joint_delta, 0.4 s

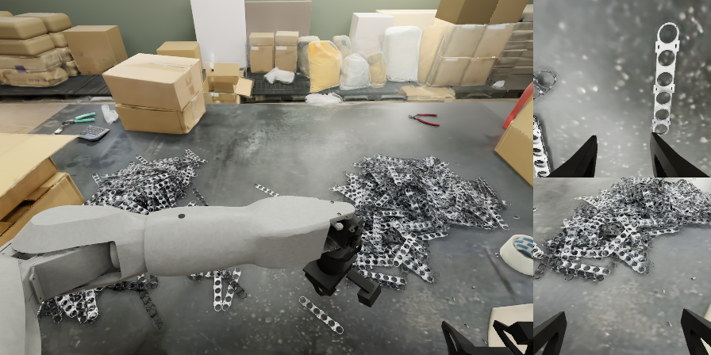R joints 45 -4 -17 146 -12 -33 7, 344 -309 122, 93 -1 -37, -1 -100 2, 89. L joints 72 25 -92 -103 -15 35 83, 462 -71 57, 0 0 -100, -72 70 0, 41. Torso joints -236. Base. Camera 155 59 637, 77 1 -64, 0 -100 -1

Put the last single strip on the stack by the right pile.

R500500500500500500500499 L479527486433485557492501 B500500500
